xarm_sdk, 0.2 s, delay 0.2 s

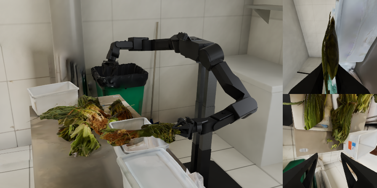R 502 -397 216, 39 22 -89, 90 12 42, 62. L 395 523 171, 100 4 6, 6 0 -100, 23. Camera 987 1685 833, -32 -88 -34, -94 34 0
right.set_servo_cartesian([502.1, -396.8, 216.2, 154.8, -8.4, 101.7])
right.set_gripper_position(526)
left.set_servo_cartesian([395.0, 523.0, 171.2, -86.6, -0.3, -87.7])
left.set_gripper_position(195)

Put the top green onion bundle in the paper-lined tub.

right.set_servo_cartesian([501.8, -396.7, 216.8, 154.7, -8.7, 101.7])
right.set_gripper_position(524)
left.set_servo_cartesian([397.5, 522.1, 164.3, -87.2, 0.1, -87.9])
left.set_gripper_position(0)
